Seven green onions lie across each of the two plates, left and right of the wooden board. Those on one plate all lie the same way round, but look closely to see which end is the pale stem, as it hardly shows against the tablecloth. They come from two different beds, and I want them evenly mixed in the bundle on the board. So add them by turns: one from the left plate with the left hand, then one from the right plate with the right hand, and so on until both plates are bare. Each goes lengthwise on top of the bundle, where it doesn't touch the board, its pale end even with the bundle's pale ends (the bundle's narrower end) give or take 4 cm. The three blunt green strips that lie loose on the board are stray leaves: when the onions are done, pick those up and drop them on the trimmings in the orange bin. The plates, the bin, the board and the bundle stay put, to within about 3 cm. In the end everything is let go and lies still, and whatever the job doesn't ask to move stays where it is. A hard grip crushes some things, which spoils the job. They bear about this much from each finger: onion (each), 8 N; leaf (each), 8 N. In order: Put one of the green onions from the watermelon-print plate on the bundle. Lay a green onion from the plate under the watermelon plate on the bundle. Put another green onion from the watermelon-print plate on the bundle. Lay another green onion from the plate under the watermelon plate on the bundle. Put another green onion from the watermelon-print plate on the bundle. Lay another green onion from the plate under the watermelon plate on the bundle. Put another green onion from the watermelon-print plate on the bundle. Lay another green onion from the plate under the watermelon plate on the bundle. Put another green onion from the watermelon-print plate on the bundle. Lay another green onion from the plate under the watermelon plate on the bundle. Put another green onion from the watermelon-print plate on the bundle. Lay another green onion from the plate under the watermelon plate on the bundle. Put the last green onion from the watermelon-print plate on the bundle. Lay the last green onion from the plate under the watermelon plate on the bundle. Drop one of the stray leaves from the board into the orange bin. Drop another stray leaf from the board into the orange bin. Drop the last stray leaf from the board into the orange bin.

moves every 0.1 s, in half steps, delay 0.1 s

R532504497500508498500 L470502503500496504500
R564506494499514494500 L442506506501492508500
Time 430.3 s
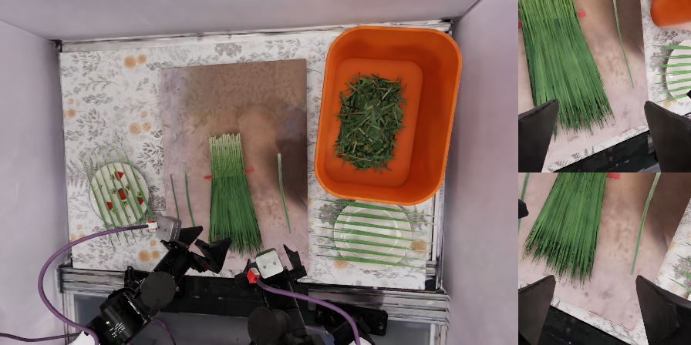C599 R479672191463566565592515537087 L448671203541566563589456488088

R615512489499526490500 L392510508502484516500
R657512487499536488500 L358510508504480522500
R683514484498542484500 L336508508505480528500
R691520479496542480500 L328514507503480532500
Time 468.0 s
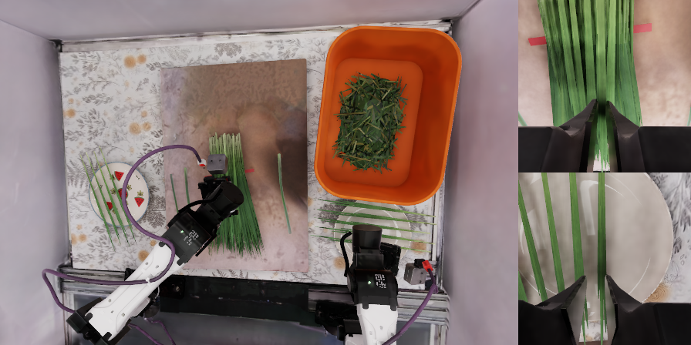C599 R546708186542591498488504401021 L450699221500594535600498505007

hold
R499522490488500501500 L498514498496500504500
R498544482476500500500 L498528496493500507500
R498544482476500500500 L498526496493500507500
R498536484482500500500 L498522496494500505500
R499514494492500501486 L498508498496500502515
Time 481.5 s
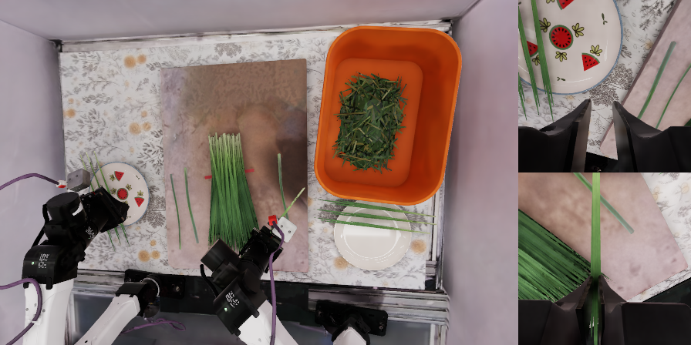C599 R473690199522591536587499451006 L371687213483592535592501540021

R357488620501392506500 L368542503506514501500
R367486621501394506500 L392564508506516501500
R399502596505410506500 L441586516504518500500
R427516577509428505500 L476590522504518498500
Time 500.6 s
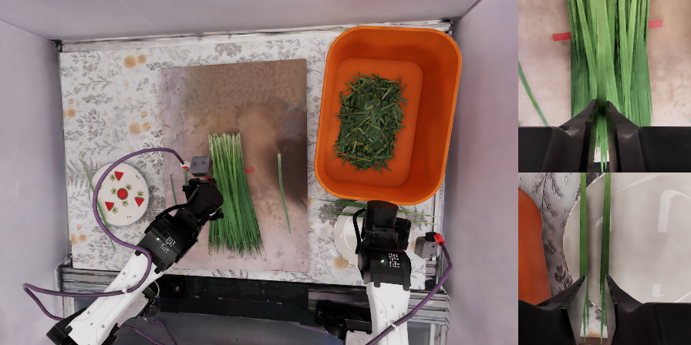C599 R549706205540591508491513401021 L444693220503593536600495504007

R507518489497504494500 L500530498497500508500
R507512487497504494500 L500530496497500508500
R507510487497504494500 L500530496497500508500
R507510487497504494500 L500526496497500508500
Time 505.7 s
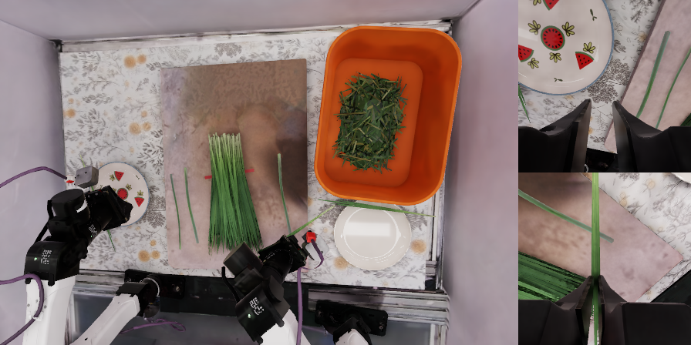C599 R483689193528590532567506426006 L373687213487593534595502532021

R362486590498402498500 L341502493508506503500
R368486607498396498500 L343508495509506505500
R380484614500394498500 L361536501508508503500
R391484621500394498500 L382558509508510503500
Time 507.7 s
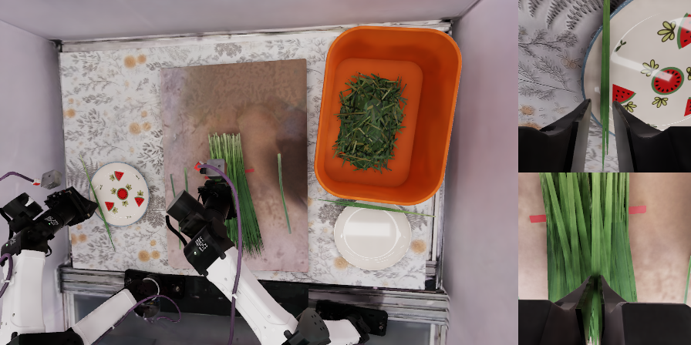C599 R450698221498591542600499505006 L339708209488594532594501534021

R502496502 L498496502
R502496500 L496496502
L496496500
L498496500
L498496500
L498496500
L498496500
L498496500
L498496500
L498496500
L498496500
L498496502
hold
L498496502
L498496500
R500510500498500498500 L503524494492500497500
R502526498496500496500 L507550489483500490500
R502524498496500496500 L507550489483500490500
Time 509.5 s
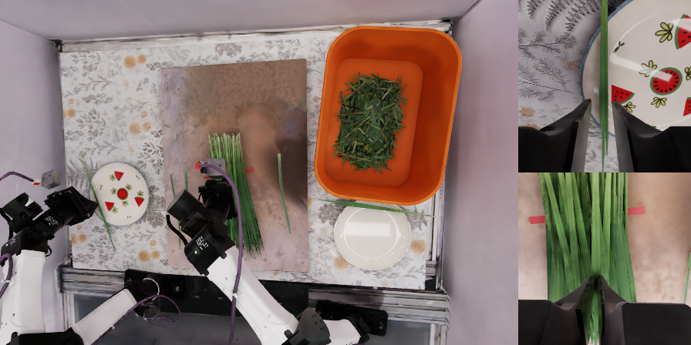C599 R451698221498591542600499505006 L339708209488594532594500533021

R502524500496500496500 L505546489485500491500
R500522500496500496515 L503526494491500495486
R500522500496500496515 L502512496496500498486
R500522500496500496512 L502512496496500498490
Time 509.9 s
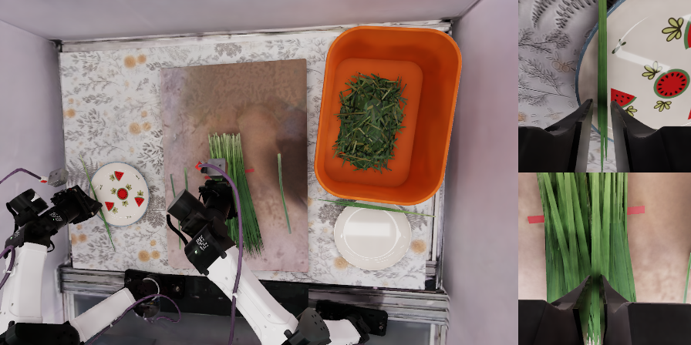C599 R451698221499591542600499505020 L340713209491596528594499533007

R500522500 L502512496
R500520500 L502512496
R500518500 L502510496
R500510500 L500510496
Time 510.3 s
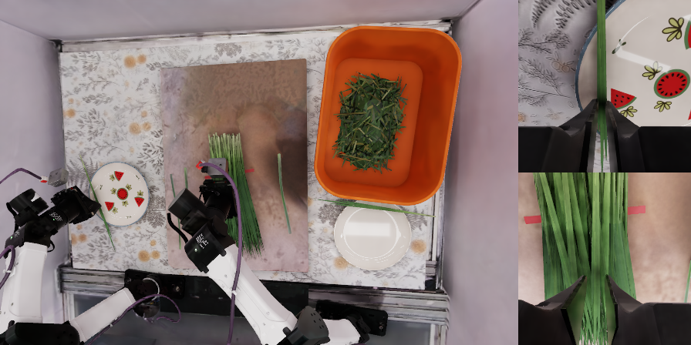C599 R451701221500591540600497505021 L340713209491596528594499533007

R498480502502500504500 L498494500500500502500
R496456502507500507500 L496476502507500505500
R502420502507504509500 L494442505507500505500
R508386501507506509500 L495406507507500507500
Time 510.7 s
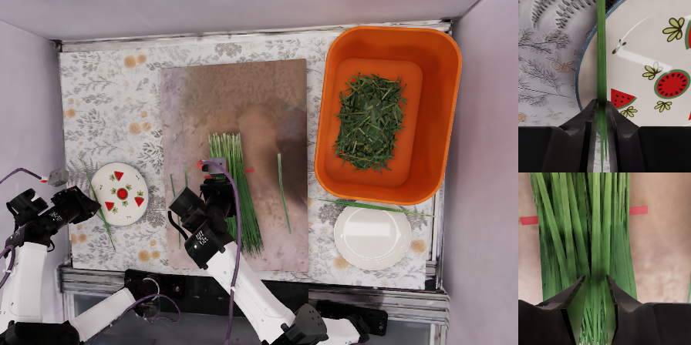C599 R451701221500592540600498505021 L340713209491596528594499533007

R564382494507534513500 L535374509507502505500
R623404482506562516500 L579358508504506504500
R681446464502588516500 L641384500500510498500
R698460469506602518500 L674414495495510494500
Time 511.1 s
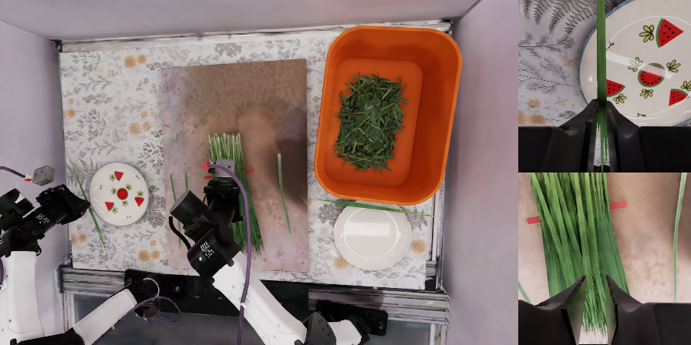C599 R464690219504592539599502486021 L346695214489594534596501528007

R689466480516608521500 L686448486493506493500
R678474487522610520500 L683464484493502493500
R676482487524610518500 L678472489495498494500
R678484487524610516500 L672478493500496496500
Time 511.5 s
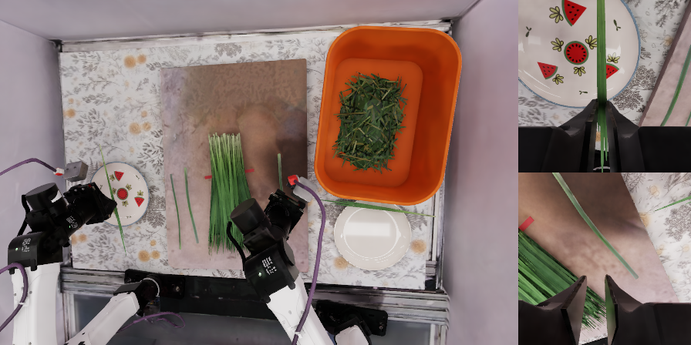C599 R494688214518592536579509439021 L376690215496595531599499516007

R682486488525610514500 L669480500502494496500
R684490486527608509500 L667482506504494498500
R686502490527608505500 L666488510502494498500
R684514494526606501500 L666492510500494498500
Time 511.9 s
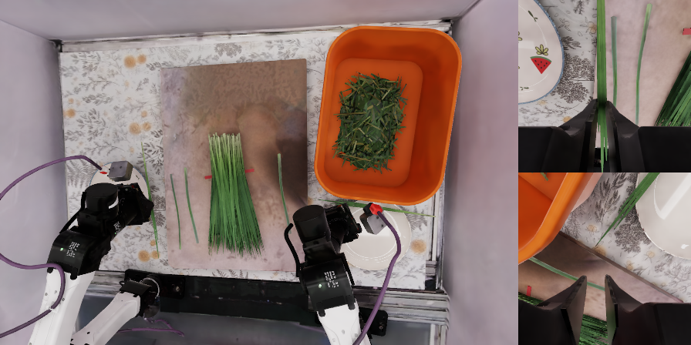C599 R522687211530590530535519408021 L405688217500595533600497509007

R667540502524596500500 L664492508500494498500
R651564505524586498500 L662486510500496498500
R597578505518558496500 L654486509502496498500
R553584507516534494500 L643488506502496500500
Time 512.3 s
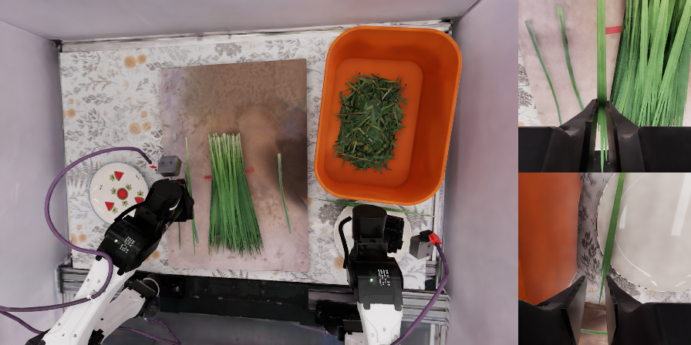C599 R546695210541589520492525404021 L433688220504595532600495503007

R519574510507516493500 L604502500504494502500
R507566507503508494500 L572514497508494503500
R507546507499506494500 L528528495507492505500
R506538499497504494500 L508530501509492505500
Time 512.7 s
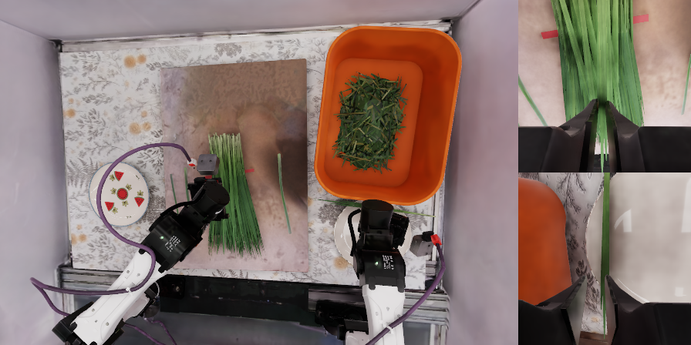C599 R548706211542589518486526404021 L449691220504594533600495501007

R506526495497502492500 L498534504505492506500
R505518491497502492500 L494538499501494508500
R505510489499502492500 L496528498501496508500
R505510487497502494500 L496518496501496506500
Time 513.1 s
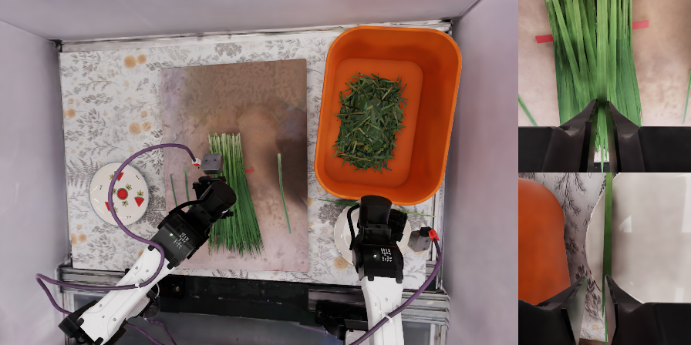C599 R548708212542589518486525404021 L449695221502594534600497503007

R505510487497502494500 L495508494503496506500
R505510485497502494500 L495504492
R505508487497502494500 L495504492
R503504492 L495504492
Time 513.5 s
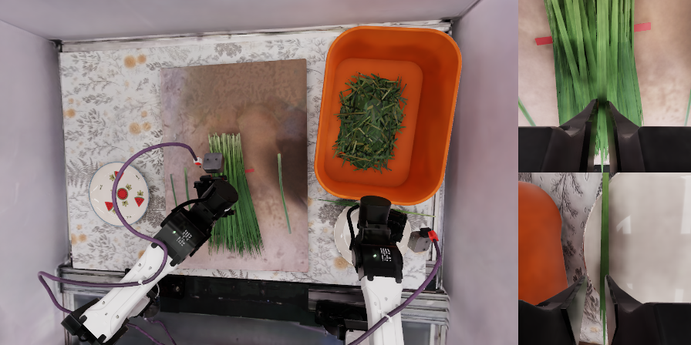C599 R549709210543589516486524404021 L449695221501594534600497504007

L495504492
L495502494
hold
L498496500
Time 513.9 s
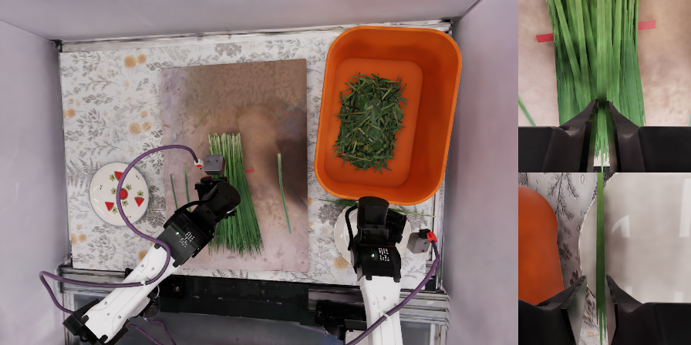C599 R549709210545588516486524404021 L449697220499594535600499505007

L500496500
L500496500
L500496500
L500496500
L500496500
L500496500
L500496500
L500496500
L500496500
L500496500
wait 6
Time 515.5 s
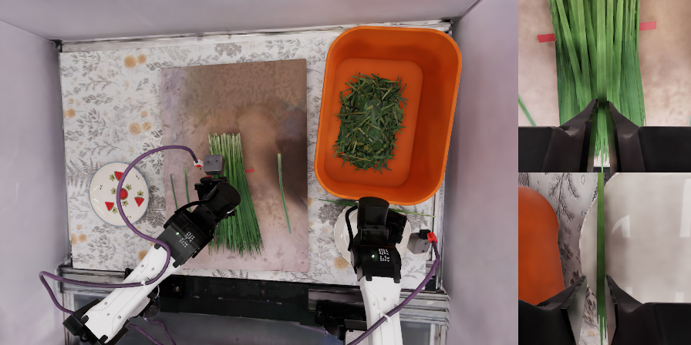C599 R549709210545588516486525404021 L448696220499594535600499505007

hold
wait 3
R499522494492500501500 L500516498496500502500
R499542488484500500500 L500528498492500505500
R499542488486500499500 L500528498492500505500
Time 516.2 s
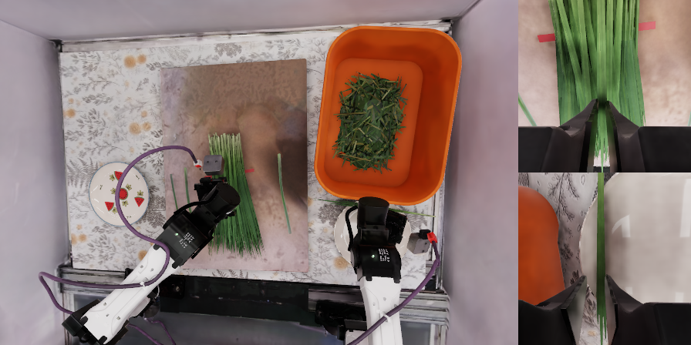C599 R549709210545588516486524404021 L448696220499594535600499505007

R499540490486500501500 L500526498492500505500
R499526492492500501486 L500526498492500505515
R500514498496500500486 L500526498492500505515
R500514498496500500490 L500526498492500505512
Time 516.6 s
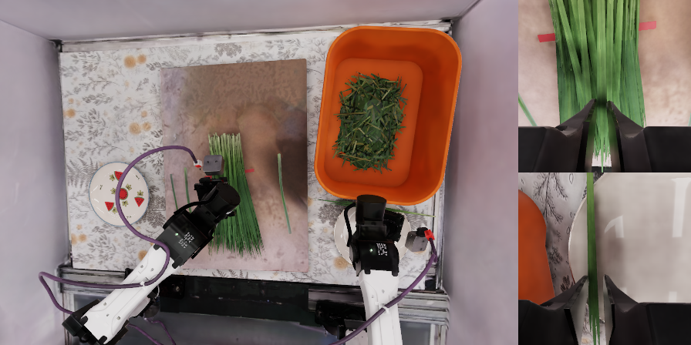C599 R549712210545588513486521403007 L448696220499594535600499505020

R501516494494500501500 L500526498492500505500
R499516494494500501500 L500524498494500505500
R499514494494500501500 L500516500
R499514494494500501500 L500504500
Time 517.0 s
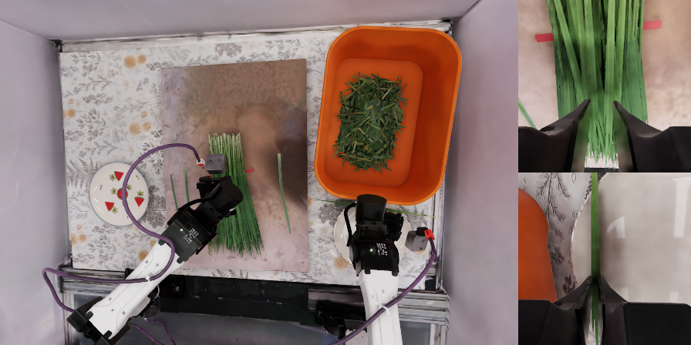C599 R549712210545588513486521403007 L448700220497595532600502505021

R500498498500500500500 L500482502504500496500
R500480502504500500500 L502464502507500493500
R500446504508500499500 L500432502509500491500
R501412506510500499500 L496398504511500491500
R462378498508488499500 L446382501513498491500
R423354489508476499500 L393378498517494492500
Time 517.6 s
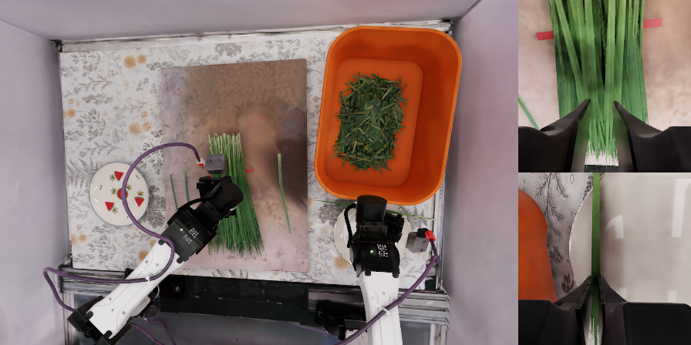C599 R548707209545588513487521403007 L449694220498594534600500505021

R376372468502462500500 L338406488518492496540
R352402446496456500500 L308436484516492502540
R349434432490454499500 L311466482513496507540
R349450432490456497500 L326480489515500507529
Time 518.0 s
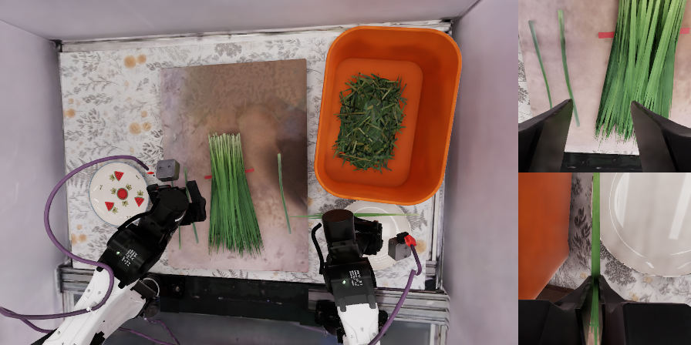C599 R525693205539589524512521403007 L421683218496592539599498514064

R347454438492456499500 L333482496517502504524
R346458445494454499500 L335480498520504504512
R345472457494450497500 L335476502522504504500
R344484465491446495500 L335476502522506504500
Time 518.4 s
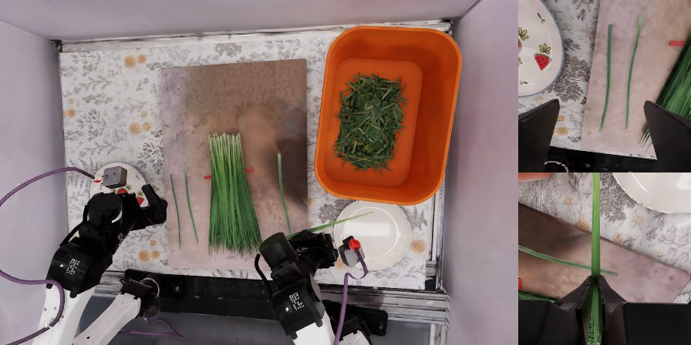C599 R499689197532589531541517410007 L393681216491590543598499521087

R345486495491434495500 L348480503520508504500
R347484519491424495500 L356482506519510506500
R360480550493412495500 L386484507519514506500
R370480569493404493500 L411484511517516506500
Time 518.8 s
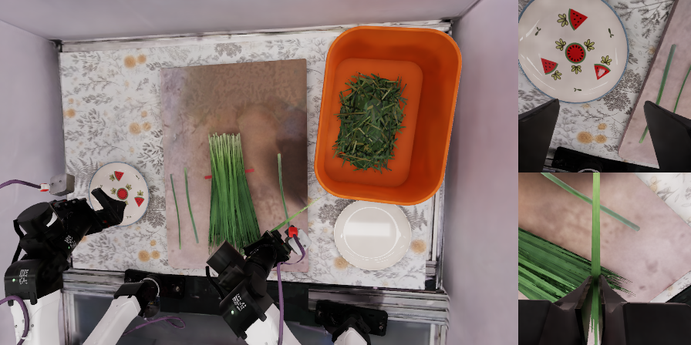C599 R474689198524590536569511428007 L367680214487588546596500528087

R380478584495398492500 L439486512517516504500
R383476594495394492500 L453486513515514505500
R395478595497396492500 L465488513513512505500
R411480593499400492500 L471488515512510503500
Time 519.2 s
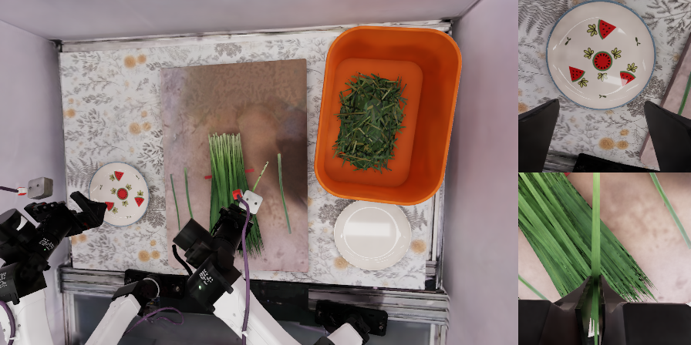C599 R454690211509591541594506466007 L357679213487586549597500525087

R442496570503420492500 L481490516510510503500
R469510551505438491500 L490490517510508503500
R493520527505460491500 L496490518510508503500
R492520523508476497500 L498488518510506503500
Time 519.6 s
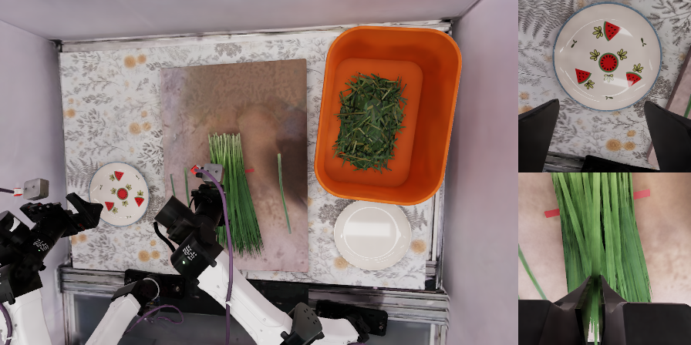C599 R447693219500591541600501499007 L356679213488586550597500523087

R494522519504486500500 L496488517510504501500
R494518517504492502500 L498490516508504501500
R490500519505496506500 L497490514508502501500
R492494517505496506500 L499492510506502501500
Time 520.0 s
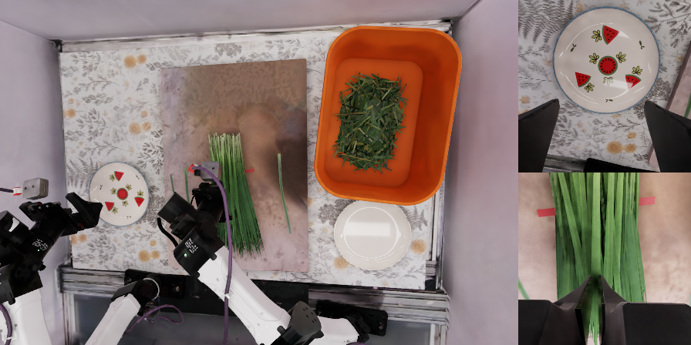C599 R447698219501591540600498503007 L356679215489584552598500521087

R493490515505498506500 L499494506
R493488515505498506500 L498496502
R493488515505498506500
R493488515505498506500
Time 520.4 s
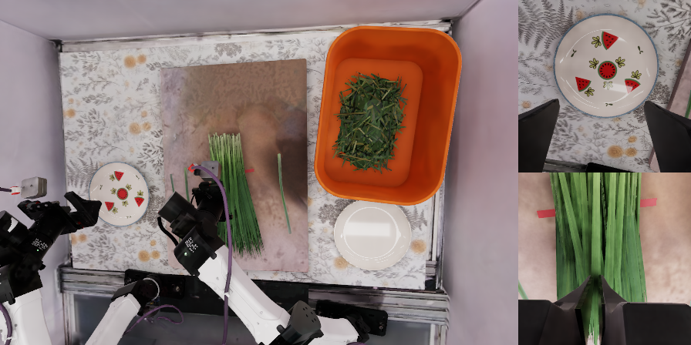C599 R447698219501591540600498504007 L356678216489583554598500520087

R493488515505498506500
R495488513505500506500
R497490510
R499490508
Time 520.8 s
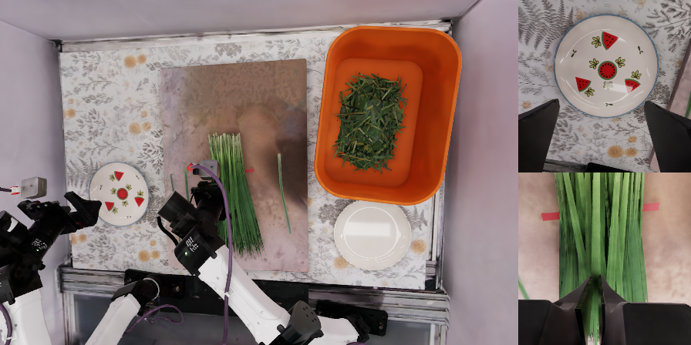C599 R446698221499591542600499505007 L355678216489583554598500520087

R500492504
R500492500
R500492498
R500492498
R500494498
R500492498
R500494498
R500494498
R500494498
R500494498
R500494498
R500494498
R500494498
R500494498
R500494498
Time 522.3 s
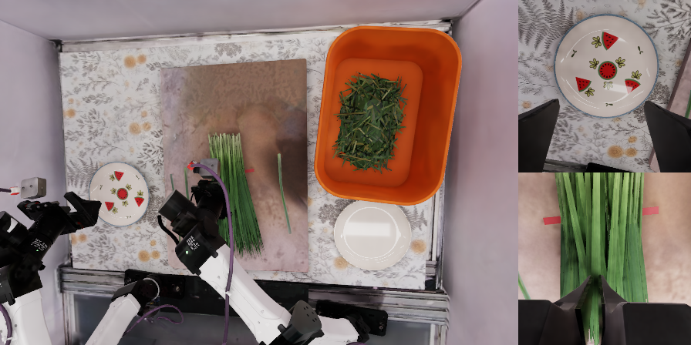C599 R446698221498591542600500504007 L355678216489583554598500520087

hold
hold
hold
R502504500
